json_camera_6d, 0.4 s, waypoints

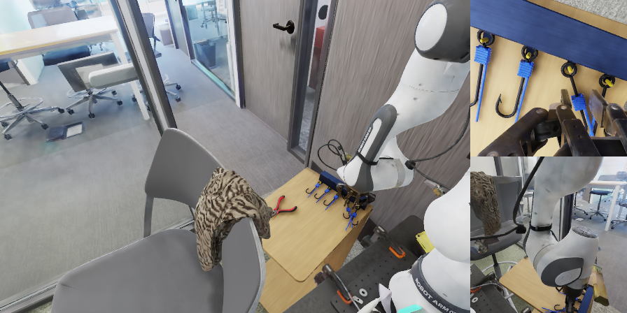R 456 191 910, 5 75 65, 83 33 -44, 27. Camera 840, -9 -74 -67
{"arm": {"position": [0.456, 0.191, 0.910], "rotation": [0.552, -0.565, 0.613, 0.833, 0.333, -0.443], "gripper": 0.027}}

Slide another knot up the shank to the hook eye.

{"arm": {"position": [0.456, 0.199, 0.917], "rotation": [0.553, -0.566, 0.612, 0.832, 0.333, -0.444], "gripper": 0.027}}
